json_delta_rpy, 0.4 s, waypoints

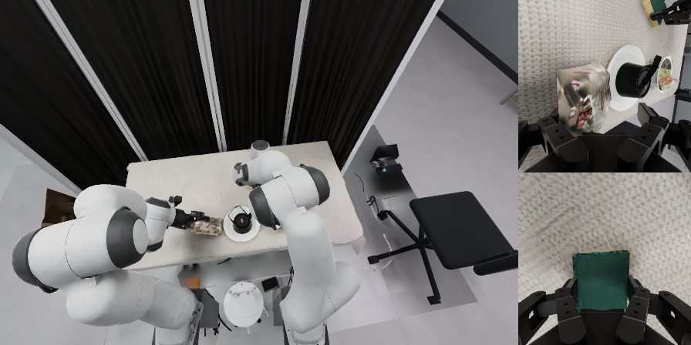R 568 -83 26, 1 0 -100, -93 38 -1, 55. L 325 179 98, 9 -70 -71, 10 -71 70, 85. Camera -81 -47 1133, 55 -3 -84, -2 -100 2

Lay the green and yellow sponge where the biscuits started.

{"right": {"position": {"x": -3.0, "y": -11.0, "z": 25.4}, "rotation": {"roll": -0.1, "pitch": 0.2, "yaw": 0.0}}, "left": {"position": {"x": -1.1, "y": 6.0, "z": -0.8}, "rotation": {"roll": -0.2, "pitch": -0.2, "yaw": 0.1}}}
